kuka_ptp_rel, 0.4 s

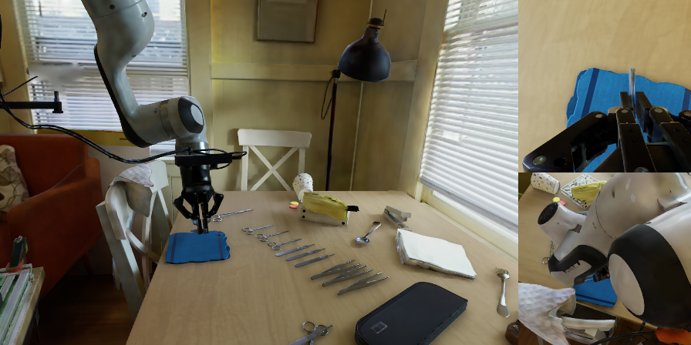R joints 21 24 6 -125 -36 128 -33, 465 151 70, -2 -47 -88, -100 3 1, 8. Camera 252 -579 432, 43 86 -27, 90 -44 3

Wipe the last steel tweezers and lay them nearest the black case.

PTP_REL {A1 0.66, A2 1.22, A3 -0.20, A4 1.02, A5 -0.61, A6 -1.13, A7 0.76}
GRIP(0.0)
